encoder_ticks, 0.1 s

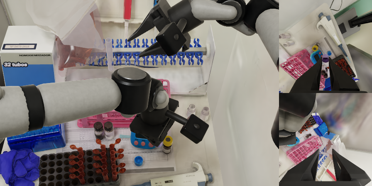R joints -78 17 -68 -29 30 -73 -67, 539 -34 292, -2 80 -60, 40 56 72, 37. L joints -78 16 -80 -90 7 31 -66, 428 -69 112, -4 -9 -100, -85 53 -1, 19. Camera 13 -6 786, 63 -4 -78, -6 -100 0
1158,2245,1276,1717,2392,1215,1286,37,1157,2232,1133,1029,2124,2396,1297,19

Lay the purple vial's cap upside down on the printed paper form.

1167,2240,1297,1722,2404,1228,1246,38,1177,2159,1076,1067,2083,2449,1321,12
